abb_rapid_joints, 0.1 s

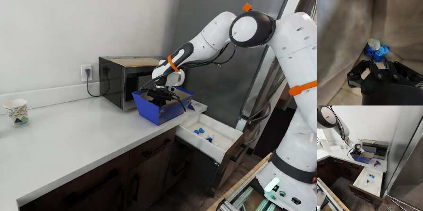R joints 15 39 -6 -101 15 138 46, 631 126 21, -8 9 -99, 74 67 0, 39. Camera -27 661 496, 70 -57 -43, -58 -80 13
MoveAbsJ [15.3,39.0,-6.4,-101.4,14.9,137.7,46.4], vmax, fine, tool0;
g_MoveTo 38.9;

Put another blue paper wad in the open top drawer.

MoveAbsJ [15.3,38.1,-6.6,-101.5,14.6,136.6,46.6], vmax, fine, tool0;
g_MoveTo 0.0;
